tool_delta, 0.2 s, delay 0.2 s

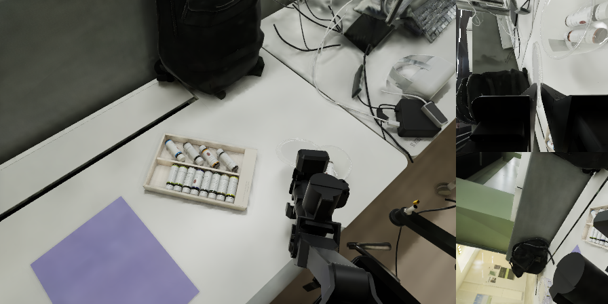R 177 638 347, 8 38 92, -4 92 -38, 3. Camera 772, 0 85 52, 100 0 0

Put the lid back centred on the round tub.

R574480501503510503497
